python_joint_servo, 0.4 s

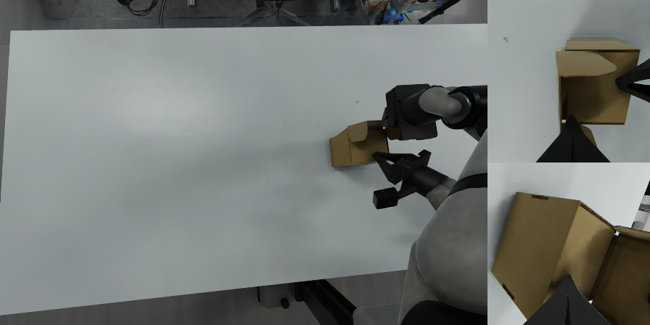R joints -49 48 -84 -131 -33 49 -24, 406 7 110, 62 35 -70, 61 34 71, 0. L joints -88 21 -83 -85 30 48 -56, 469 23 167, 1 -7 -100, -100 1 -1, 0. Camera 347 381 624, 12 -8 -99, -7 -100 7
right.servo_j([-0.862, 0.837, -1.464, -2.287, -0.575, 0.853, -0.419])
right.gripper.move(0.000)
left.servo_j([-1.529, 0.375, -1.453, -1.487, 0.518, 0.829, -0.977])
left.gripper.move(0.000)

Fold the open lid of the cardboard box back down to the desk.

right.servo_j([-0.862, 0.840, -1.460, -2.287, -0.565, 0.845, -0.426])
left.servo_j([-1.486, 0.341, -1.424, -1.385, 0.475, 0.759, -1.004])
